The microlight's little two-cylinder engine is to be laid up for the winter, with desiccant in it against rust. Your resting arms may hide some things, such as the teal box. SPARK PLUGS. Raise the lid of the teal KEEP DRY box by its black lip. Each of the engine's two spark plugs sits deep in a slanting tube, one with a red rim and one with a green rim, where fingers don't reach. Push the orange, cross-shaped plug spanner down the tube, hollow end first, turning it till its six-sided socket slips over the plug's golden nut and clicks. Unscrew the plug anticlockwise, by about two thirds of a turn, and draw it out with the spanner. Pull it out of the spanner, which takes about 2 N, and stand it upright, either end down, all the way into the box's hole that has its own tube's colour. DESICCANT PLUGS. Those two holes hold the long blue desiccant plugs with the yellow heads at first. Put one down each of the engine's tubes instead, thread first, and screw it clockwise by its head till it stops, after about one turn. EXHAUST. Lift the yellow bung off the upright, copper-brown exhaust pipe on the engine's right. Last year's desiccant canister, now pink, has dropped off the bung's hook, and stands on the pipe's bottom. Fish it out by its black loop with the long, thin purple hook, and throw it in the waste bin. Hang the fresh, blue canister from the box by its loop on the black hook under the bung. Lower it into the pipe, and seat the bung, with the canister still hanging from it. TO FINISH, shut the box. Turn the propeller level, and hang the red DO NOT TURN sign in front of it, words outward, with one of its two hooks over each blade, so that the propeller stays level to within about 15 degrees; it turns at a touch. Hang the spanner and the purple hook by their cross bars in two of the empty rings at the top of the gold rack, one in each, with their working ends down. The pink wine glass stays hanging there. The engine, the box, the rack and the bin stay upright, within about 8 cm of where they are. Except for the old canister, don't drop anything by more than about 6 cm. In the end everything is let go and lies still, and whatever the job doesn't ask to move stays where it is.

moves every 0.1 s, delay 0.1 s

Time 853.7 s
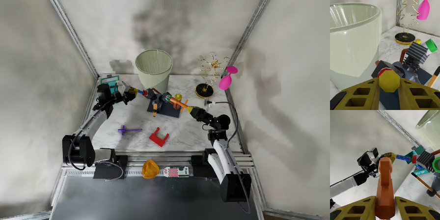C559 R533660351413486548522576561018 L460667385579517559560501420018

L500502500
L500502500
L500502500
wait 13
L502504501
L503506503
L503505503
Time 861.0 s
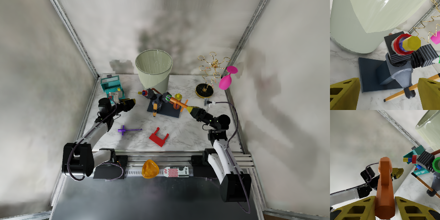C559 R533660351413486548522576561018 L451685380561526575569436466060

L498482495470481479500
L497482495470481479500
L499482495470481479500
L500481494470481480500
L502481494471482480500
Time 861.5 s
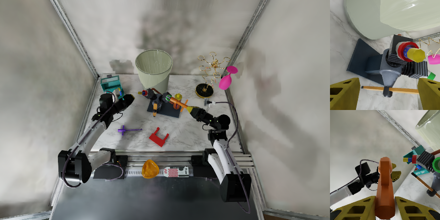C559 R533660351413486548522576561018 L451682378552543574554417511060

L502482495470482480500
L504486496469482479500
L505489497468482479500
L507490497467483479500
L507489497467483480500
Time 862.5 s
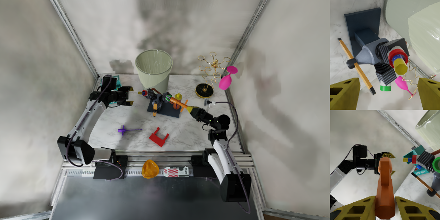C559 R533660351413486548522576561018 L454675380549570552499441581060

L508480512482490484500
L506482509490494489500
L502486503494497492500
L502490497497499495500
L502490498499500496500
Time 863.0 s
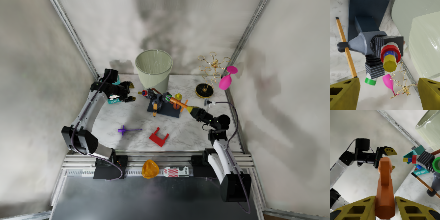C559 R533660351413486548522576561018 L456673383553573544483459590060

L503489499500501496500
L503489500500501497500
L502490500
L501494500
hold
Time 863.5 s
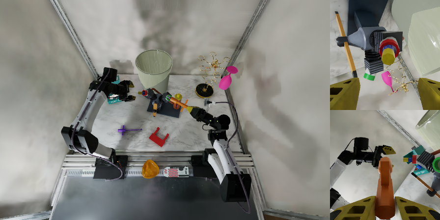C559 R533660351413486548522576561018 L457670383555572544482459590060

hold
hold
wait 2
L503504504
L506508506
L509511509
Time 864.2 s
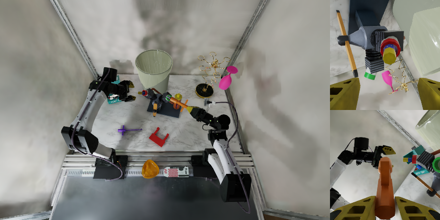C559 R533660351413486548522576561018 L457671383555572542482461590060

L511512511
L513514512
L514516512
L510515509
L509515509
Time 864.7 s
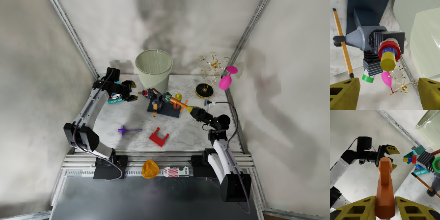C559 R533660351413486548522576561018 L460673386556572542482462591060

L508514509503499501500
L509514509
L507513508
L507512508502500502500
L507512507502500502500
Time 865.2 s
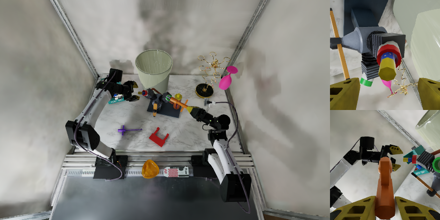C559 R533660351413486548522576561018 L462676388556571542481462590060

L508514507502500502500
L508513507502500502500
L507512506502499502500
L505510505502499503500
L504509504502499503500
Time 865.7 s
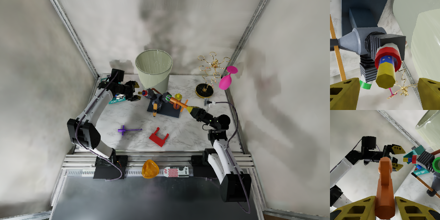C559 R533660351413486548522576561018 L464677389557571542481462590060

L503509503502500502500
L503509503
L503509503
L502507502
L502503502
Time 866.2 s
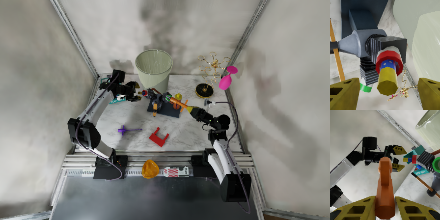C559 R533660351413486548522576561018 L464679389556571542481461590060

L500501502
hold
hold
hold
L500501499499500501494
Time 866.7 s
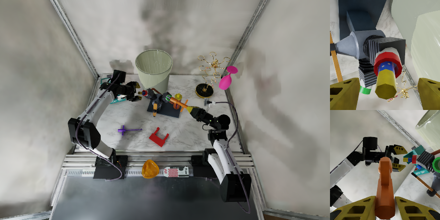C559 R533660351413486548522576561018 L465680390555571544481459589060

L500501499499500500494
L500500499499500500488
L500500499499500500488
L500500499500500500488
L500499499500500500488
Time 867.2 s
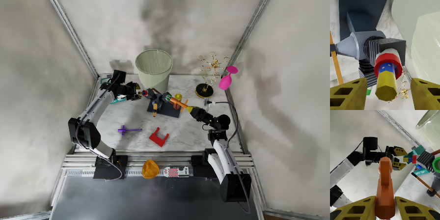C559 R533660351413486548522576561018 L464680390555571544481459590041

L500499499500500500488
L500499499500500500488
L500499499500500500488
L500499499500500500488
L500499499500500500488
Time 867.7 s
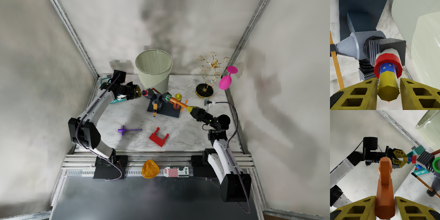C559 R533660351413486548522576561018 L464680390555571544481460590021

L500499499500500500489
L500499499500500500490
L500499499500500500494
L500499499500500500494
L501500499512516511494
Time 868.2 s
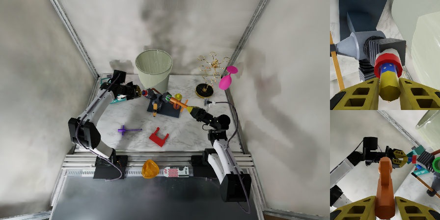C559 R533660351413486548522576561018 L464680390555571544481460590019

L501500499525532521504
L501500500536546530500
L500500499542554535500
L500501498544557537500
L500501498545559538500
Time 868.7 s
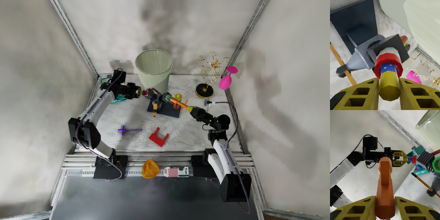C559 R533660351413486548522576561018 L465679391555571545535432564019

L500502497545560539500
L500502497546560540500
L500505497546560540500
L500505497545560541500
L499506497545560541500
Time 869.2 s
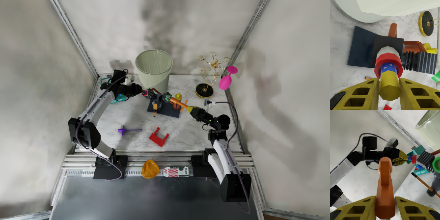C559 R533660351413486548522576561018 L465679391556569545580441491019

L498507497545559541500
L497507497545559541500
L496508498546559542500
L500500500500500500500
L500500500500500500500
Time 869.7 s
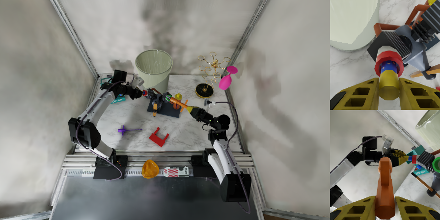C559 R533660351413486548522576561018 L466679390556570544563498423019

L500500500497496497500
hold
L500500500515517511500
L501501501528533522500
L501501501538546530500
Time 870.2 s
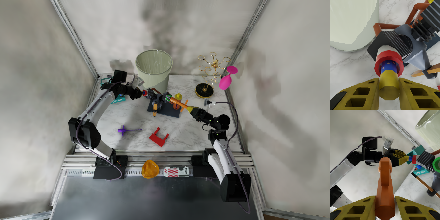C559 R533660351413486548522576561018 L466679390556570544559503420018

L501501502544553535500
L501501503547556537500
L502502503548558538500
L502503504549558538500
L502503504549559538500
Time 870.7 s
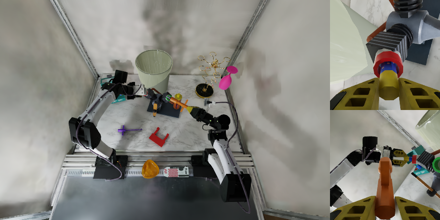C559 R533660351413486548522576561018 L467680390556570544488559420018

L501503504536543528500
L501502505523527517500
L501502505513514509500
L502503505508508504500
L500500500500500500500
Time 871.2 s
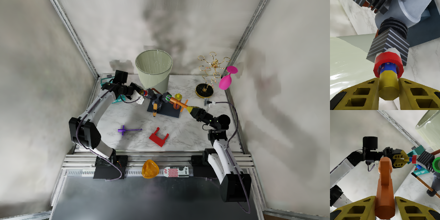C559 R533660351413486548522576561018 L467680390556571544451570449018

L500500500500500500500
hold
hold
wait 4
L500500500500500500525
L500500500500500500525
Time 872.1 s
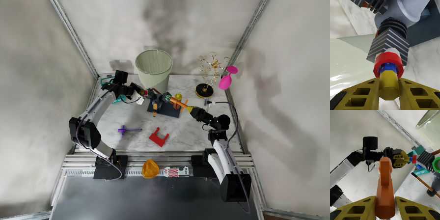C559 R533660351413486548522576561018 L467680390556571544450571450023

L500500500500500500515
hold
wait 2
L501500500487485489500
L501500500475469479500
L501500500464456471500
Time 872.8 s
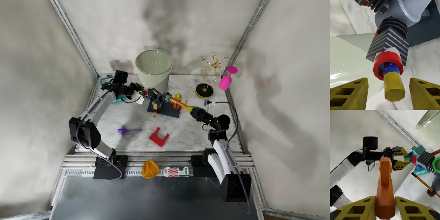C559 R533660351413486548522576561018 L467680390555571544456570444042

L501500500459449466500
L501499500456446464500
L500499500455444463500
L501499500454444463500
L501499500454443463500
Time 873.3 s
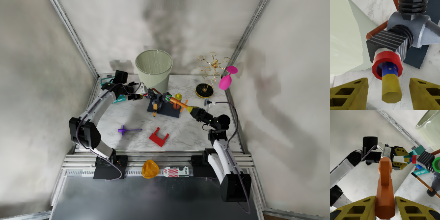C559 R533660351413486548522576561018 L467680390555571544524537410042

L500499500454443462500
L500499501454443462500
L500499501454443462500
L500499501454443462500
L500499501454443462500
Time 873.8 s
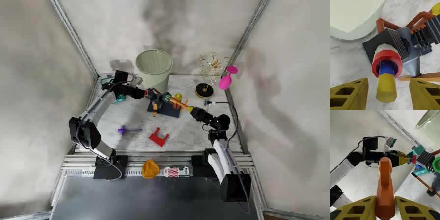C559 R533660351413486548522576561018 L467680390555571544580470447042

L500499501454443462500
L500499501454443462500
L500499501454443462500
L500499501454443462500
L500499501454443462500
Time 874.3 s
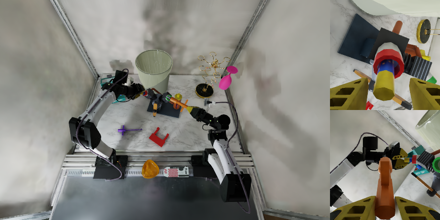C559 R533660351413486548522576561018 L467680390555571544559430540042

L500499501454443462500
L500499501454443462500
L499500501467459473500
L499500501479475483500
L499500501489487491500
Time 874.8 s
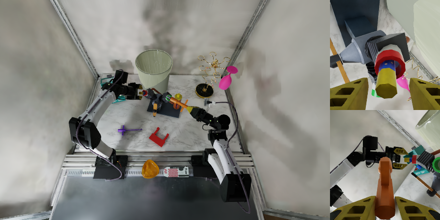C559 R533660351413486548522576561018 L467680390555571544500448585042

L500500501494493495500
L500500501497496497494
L500500501498498498494
L500500501499499499488
L500500501500500499488
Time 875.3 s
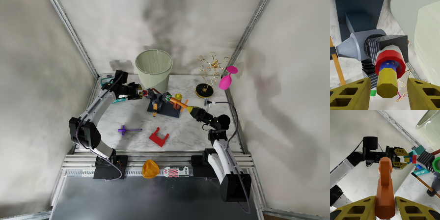C559 R533660351413486548522576561018 L467680390555571544489454588035

L500500501500501500488
L500500501500501500488
L500500501501501500488
L500499500501501500490
L500499500501501500494
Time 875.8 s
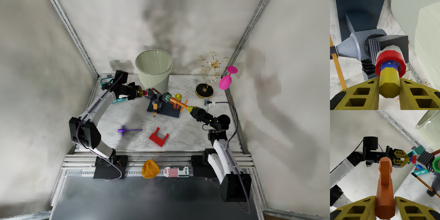C559 R533660351413486548522576561018 L467680390555571543489455588018

L501499500501501500494
L501500500513516510494
L501499500526532520504
L500500501536545528500
L501500501542552533500
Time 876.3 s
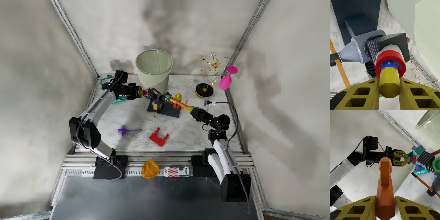C559 R533660351413486548522576561018 L467680390556571544513441580018

L501500500544555535500
L501500500546557536500
L501500501546557537500
L502500501547558537500
L502500501547558537500
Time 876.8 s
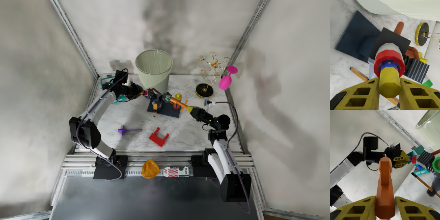C559 R533660351413486548522576561018 L467681390556571543574434514018

L501500502548558537500
L501499502548558537500
L501499503548558537500
L500500500500500500500
L500500500500500500500
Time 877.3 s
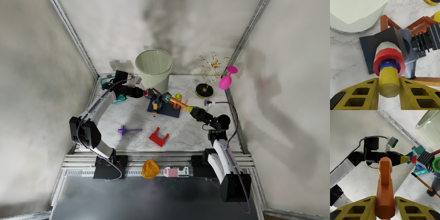C559 R533660351413486548522576561018 L466681390556571542579469448019

L500500500497496497500
hold
L500499501513516510500
L501500501526532520500
L501500501538546529500
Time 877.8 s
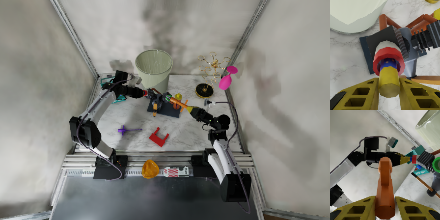C559 R533660351413486548522576561018 L466682390556572542578472444019

L500500500500500500500
L500500500500500500504
L501500500496495497500
hold
hold
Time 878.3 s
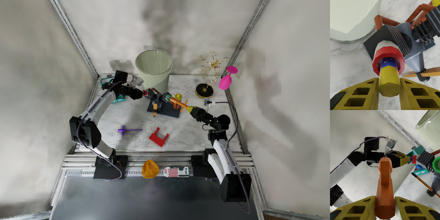C559 R533660351413486548522576561018 L466682390556572542573482434019

L500499500500499499522
L500499500500499499522
L500499500500499500513
hold
hold
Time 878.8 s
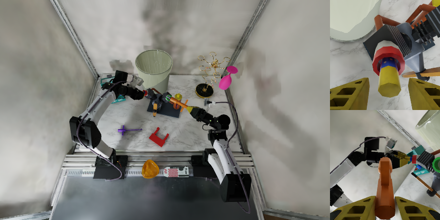C559 R533660351413486548522576561018 L466682390556572542573481435040

hold
L493493493499500500500
L487486485497500500500
L483474483494493495500
L482460484494486490500
L497449480493480483490
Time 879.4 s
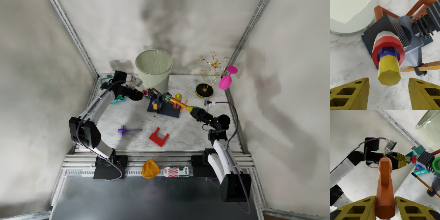C559 R533660351413486548522576561018 L464681387555574539575476439040

L513447473490476477490
L528451466485475472495
L537457463481474469500
L538463465477474467500
L536467469475472466500
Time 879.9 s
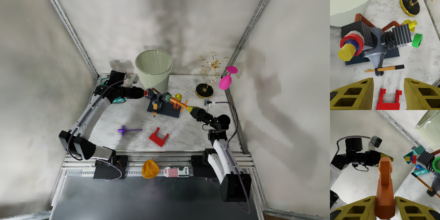C559 R533660351413486548522576561018 L474663374565563543576443469031

L534466473474473465500
L533464475474473464500
L532459479474475463500
L531455482475475462500
L534464485480482468500
